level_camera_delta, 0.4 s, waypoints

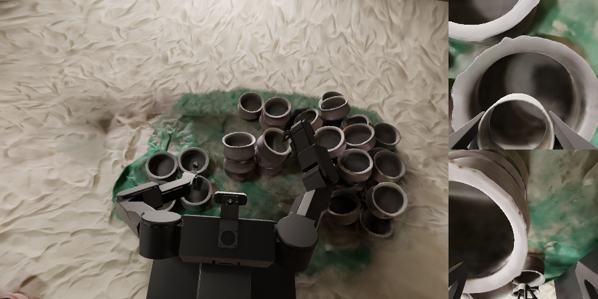R 358 1176 717, -30 95 -2, 26 6 -96, 99. L -134 1345 588, 5 96 26, 97 2 -23, 55. Camera 1498, 2 86 52, 100 -2 0

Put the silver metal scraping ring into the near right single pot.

R500500500500500500501 L507502498499500499489
